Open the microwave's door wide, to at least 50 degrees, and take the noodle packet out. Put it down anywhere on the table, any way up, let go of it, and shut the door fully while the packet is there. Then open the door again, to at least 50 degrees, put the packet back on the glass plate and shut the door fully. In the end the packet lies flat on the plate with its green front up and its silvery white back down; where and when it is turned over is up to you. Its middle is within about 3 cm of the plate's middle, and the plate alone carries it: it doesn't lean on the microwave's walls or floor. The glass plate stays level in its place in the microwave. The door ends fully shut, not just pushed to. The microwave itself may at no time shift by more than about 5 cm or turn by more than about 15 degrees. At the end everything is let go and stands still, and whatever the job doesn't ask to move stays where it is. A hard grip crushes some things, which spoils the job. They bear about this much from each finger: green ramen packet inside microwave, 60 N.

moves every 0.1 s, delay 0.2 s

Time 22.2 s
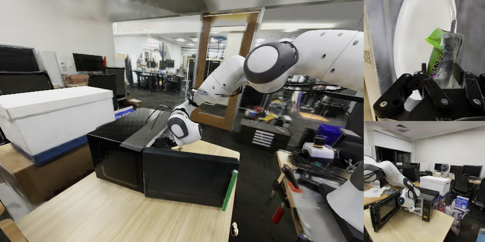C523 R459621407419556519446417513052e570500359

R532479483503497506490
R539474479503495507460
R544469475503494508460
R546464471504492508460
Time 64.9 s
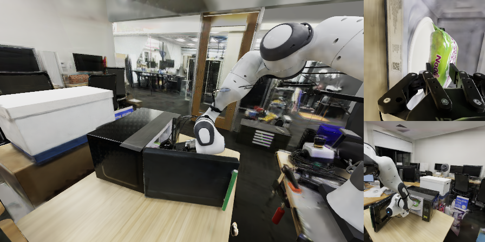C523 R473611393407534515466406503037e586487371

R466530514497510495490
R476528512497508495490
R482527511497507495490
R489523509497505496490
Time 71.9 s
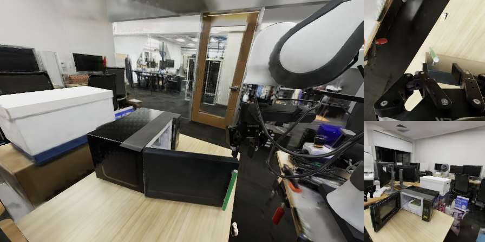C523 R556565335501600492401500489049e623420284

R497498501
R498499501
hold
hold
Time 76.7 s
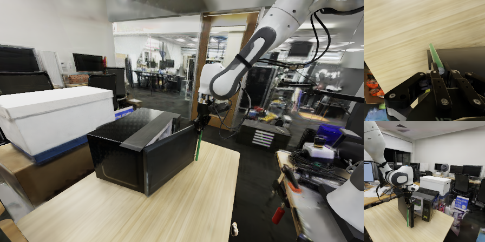C523 R534585408498600502430500429015e604441355

R458504533501490501490
R465504526501492501490
R470504521500493501490
R474504518500494501490
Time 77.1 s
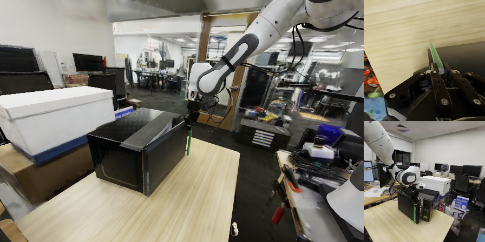C523 R520585419497600503441500420015e599450362

R476504515500495501490
R477504514500495501490
R475504515501495501490
R472504516501494502490
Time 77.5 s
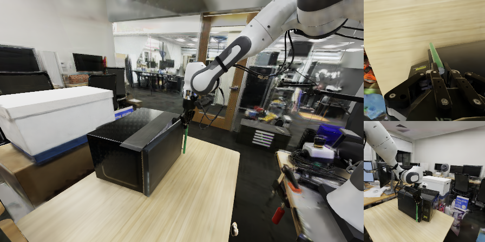C523 R515585423497600502445500417015e597454364

R470504517502494503490
R472504516502495504490
R474504515502496504490
R478504513502497504490
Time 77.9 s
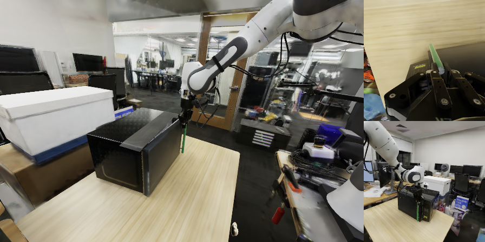C523 R512585424499600501448500415015e595457364

R482504511501498503490
R485504509501499502490
R489504508
R492504506
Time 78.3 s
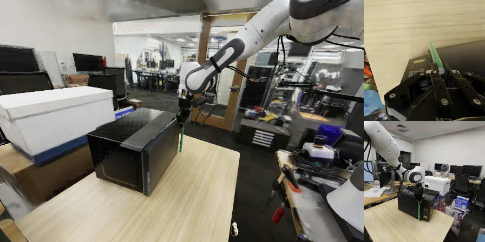C523 R509585426497600502450500413015e594459365

R496504504
R500504502
R504504501
R506504500
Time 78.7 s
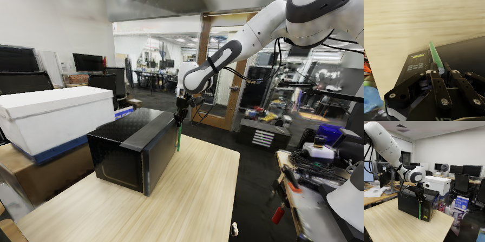C523 R505585427495600502450500413015e593461366

R507504499
R507504499
R509504498500501499525
R512504497500502499525
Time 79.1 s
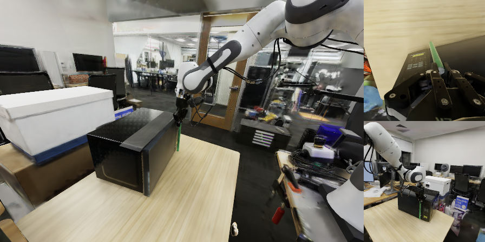C523 R505585428495600503450500413015e593461366

R512496497500502499528
R509487494499501500519
R510467490499501500520
R511449485499500500511
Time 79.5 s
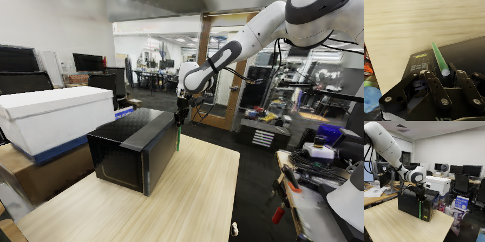C523 R507585430495600503449500414038e593461366

R523436480499500499522
R534431474498499499515
R537446468497499499518
R535462466497499499510
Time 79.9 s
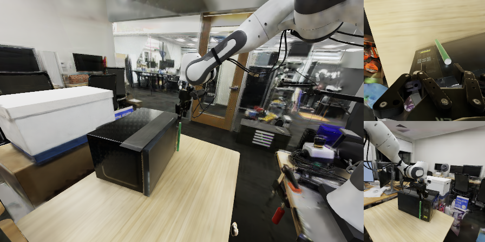C523 R508575432495600505448501415053e596456364

R525482467497498499500
R516495470497498499500
R508501473496498500500
R503503475496499501500
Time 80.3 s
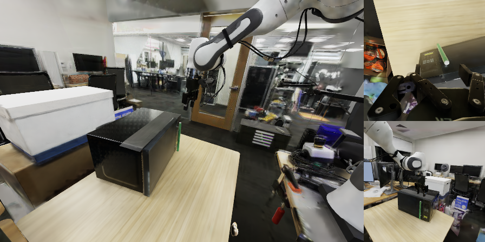C523 R517559430496600506448503415072e603444358

R502502478496499501500
R501501479497499501500
R501500483
R501499488
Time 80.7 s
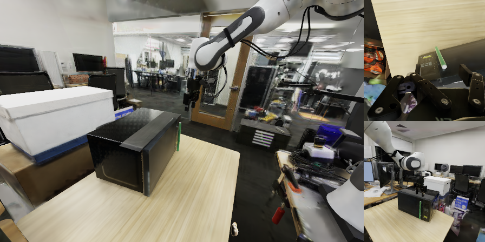C523 R518559428496600504448502415072e604443357

R501500494
hold
hold
R499501502
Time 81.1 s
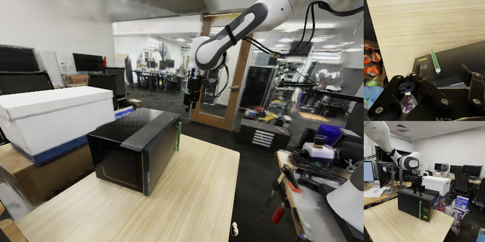C523 R518559424497600502449500414072e604441355

R498501502
R498501501
R498501501
R498501501
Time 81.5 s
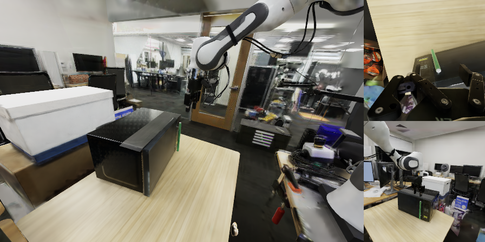C523 R519559424496600503449500414072e604440355

R498501501
R498501501
R498501501
R498501501
R498501501
R498501501
R498501501
R498501501
R498501501
R498501501
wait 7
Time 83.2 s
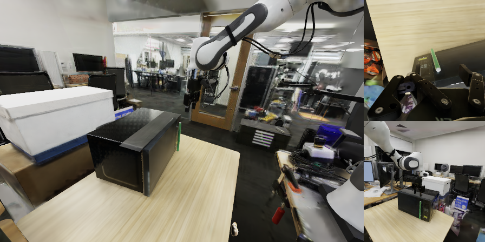C523 R518559424495600502449500414072e604441355

hold
hold
hold
hold
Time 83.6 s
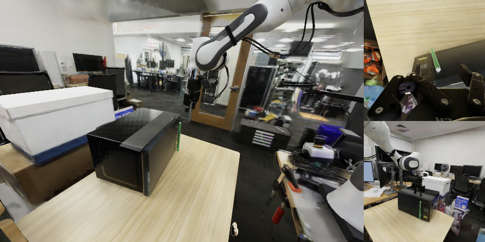C523 R518559424495600502449500414072e604441355

done
